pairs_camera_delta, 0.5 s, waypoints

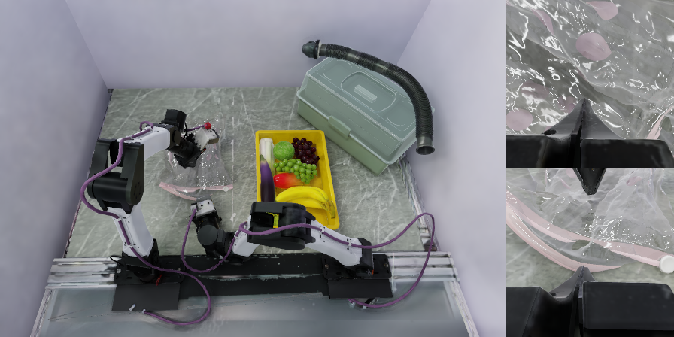R -167 108 1009, -34 -79 51, 94 -32 13, 0. L -206 -16 1075, 38 24 89, 53 74 -42, 0. Camera 942, 1 -51 -86

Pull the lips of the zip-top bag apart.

R: position x=+2 y=-26 z=-24 rotation rx=+2.8 ry=-3.8 rz=+3.5 | L: position x=+1 y=+8 z=+15 rotation rx=-0.3 ry=+0.8 rz=+1.3 grip=+1
